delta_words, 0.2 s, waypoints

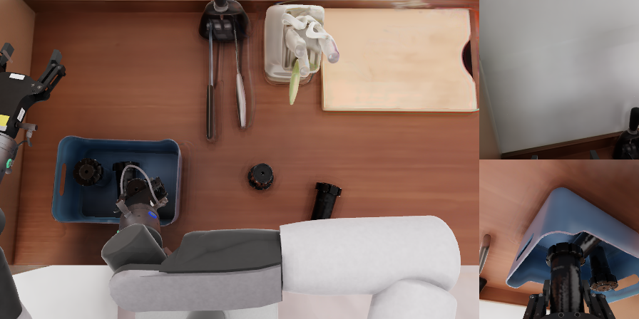R -180 710 55, -24 87 42, -87 0 -50, 41. L -319 561 250, 16 23 96, 99 0 -17, 70. Camera 849, 0 99 16, 100 0 0

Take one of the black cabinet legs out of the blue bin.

R right 14 up 45 away 3 tipnear 3 cw 2 tipleft 2 close 41
